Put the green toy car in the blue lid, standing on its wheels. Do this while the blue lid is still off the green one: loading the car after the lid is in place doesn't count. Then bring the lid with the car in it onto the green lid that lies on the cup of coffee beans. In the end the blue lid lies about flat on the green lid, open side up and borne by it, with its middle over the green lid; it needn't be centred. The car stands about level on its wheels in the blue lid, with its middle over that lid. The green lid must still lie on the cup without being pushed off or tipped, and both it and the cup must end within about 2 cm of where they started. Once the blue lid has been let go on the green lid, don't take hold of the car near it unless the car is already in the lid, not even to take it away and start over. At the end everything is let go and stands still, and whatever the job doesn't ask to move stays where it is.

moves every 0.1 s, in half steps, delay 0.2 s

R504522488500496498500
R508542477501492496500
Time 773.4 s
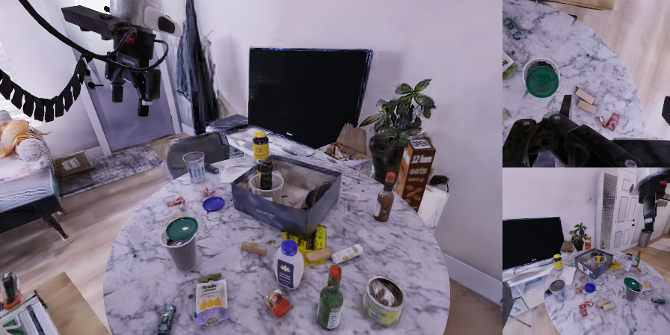C530 R426536382467594491419476554088e399458280

R512566463501486494494
R517580454501482492494
R520584448501480490495
R520584446503480490500
R521582444504480488500
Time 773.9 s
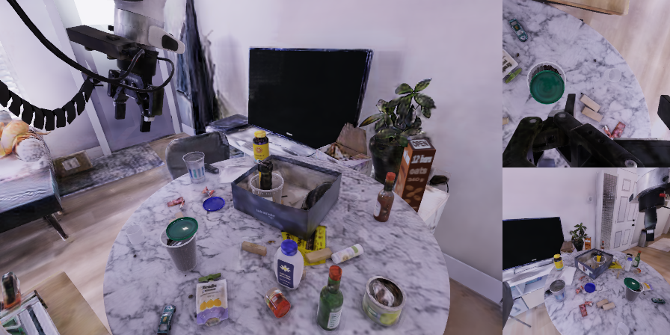C530 R427546378468594488416478549081e399458279

R521582442506480489500
R517556456505486491500
R517556456505486491492
R521560455505484491492
R524572451505480491494
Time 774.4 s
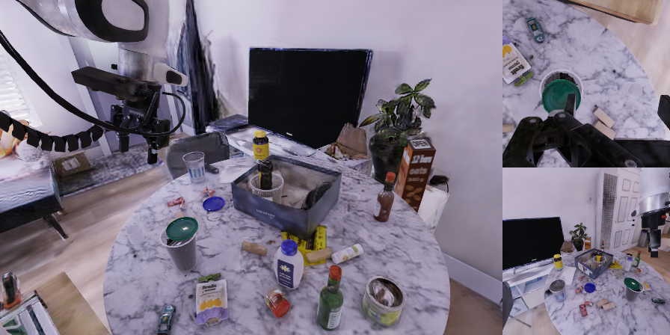C530 R429562369474595484410482540079e398458278

R520556459505484493500
R518558458503484492500
R521562457503484490500
R523572453503482490500
R520554461505486493500
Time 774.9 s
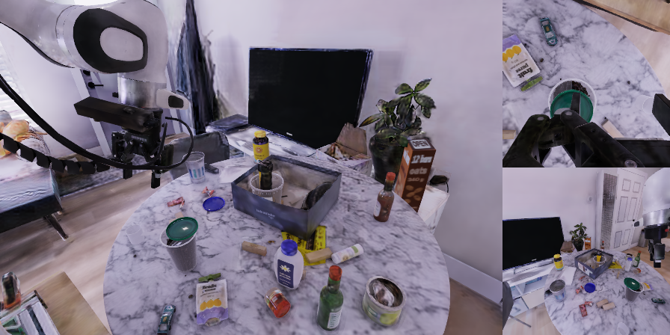C530 R431573363478596482407485533073e398458277

R522558459505484493492
R524562459505482491492
R527574454503480490494
R522558463503484492500
R522562463501484494500
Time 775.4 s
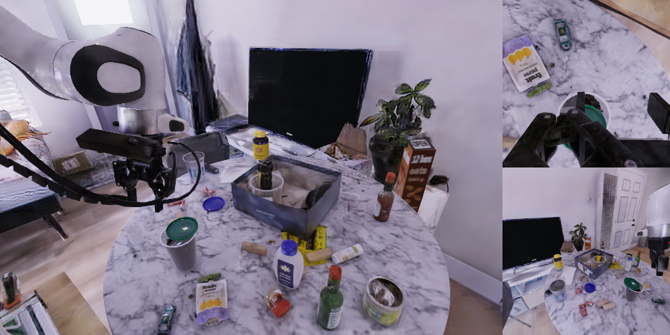C530 R433586356484597481404489524065e398458277

R524566461503484492500
R527578458503482492500
R521562465501486494500
R522564463501484494492
R524568463501482494492
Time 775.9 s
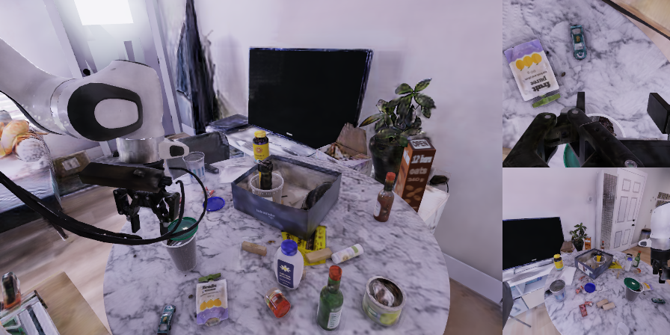C530 R436599347490597479401493515064e400458280

R527580458501480492495
R521562467501484494500
R519568466501486496500
R519572468503486496500
R519576468503486496500
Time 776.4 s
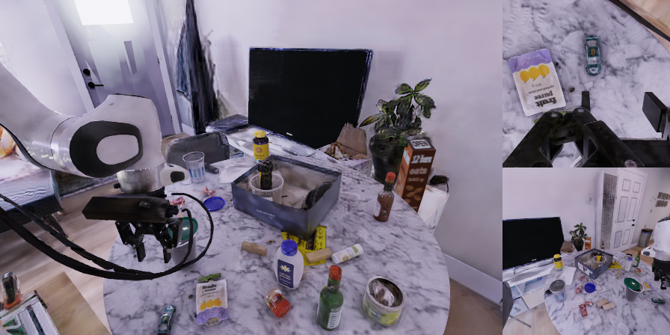C530 R438611341495597478400497507056e404458288

R515586466501488496496
R513588470500492498500
R510576477502496498500
R506568485
R506560489502500500500
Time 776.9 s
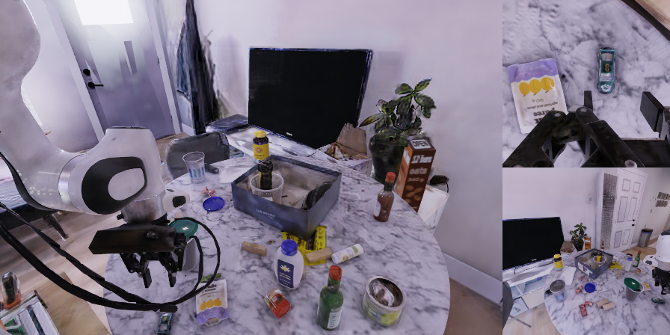C530 R440623335500598478400500498052e412460298

R509552495
R510540500
R510534503
R509530505
R507528505
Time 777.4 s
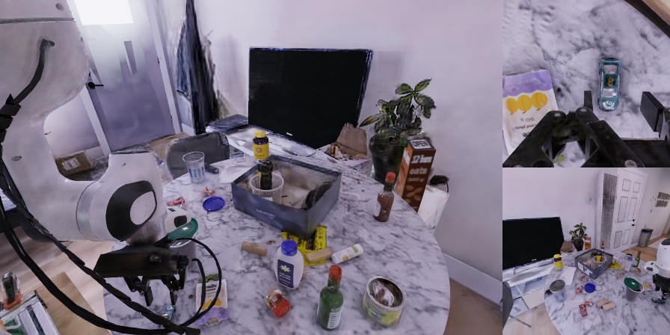C530 R440633331500598478400499497052e423465308

R505526507
R505522507
R505522507
R505522507
R505516507
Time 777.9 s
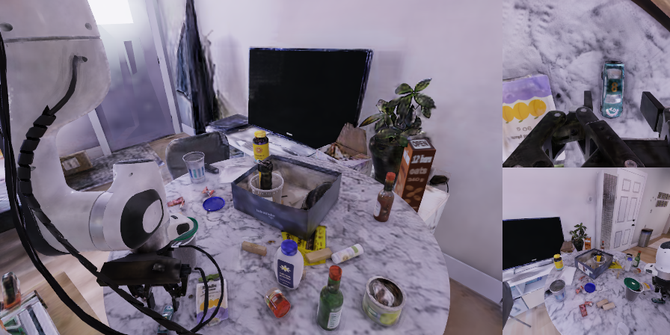C530 R440637331500598478400499498052e427467312

R505512509
R505508509
R504504511
R505502509
R505502509
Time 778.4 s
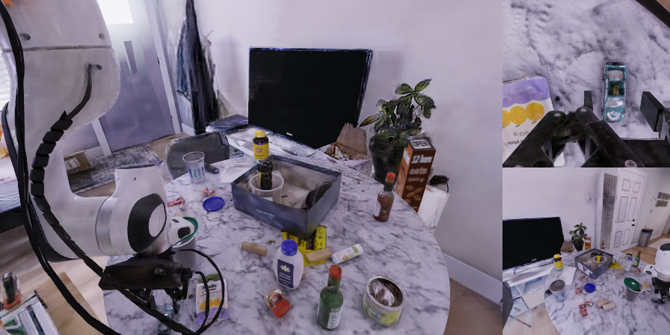C530 R440639330499597478400499498052e429469315

R505502507
R503502505
hold
hold
hold
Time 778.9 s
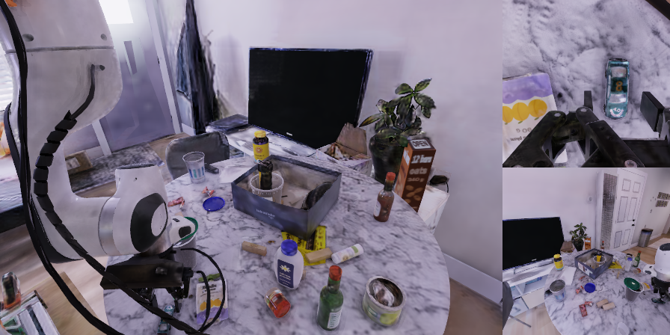C530 R441639331500598479400500498052e429469316

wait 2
R498510498
R497520495
R495526495
R494524497
R496522497
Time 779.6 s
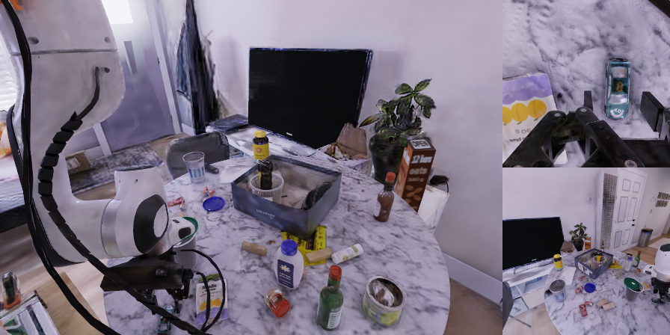C530 R441640331500598479400500498052e429470317

R498522500500498500500
R498522498
R498520498
R498518498e511520524
R498518500e511518520
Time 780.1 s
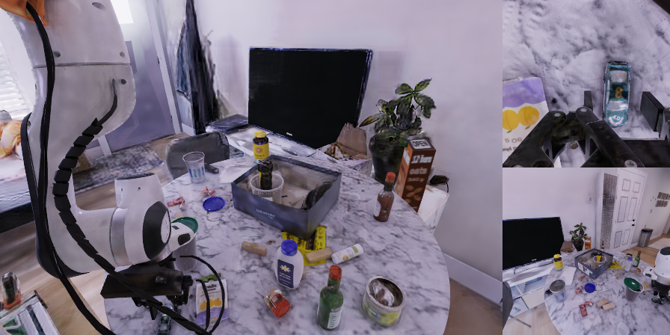C530 R440644330500598479400500497052e431474323

R500512500
R502508500
R504504501
hold
hold
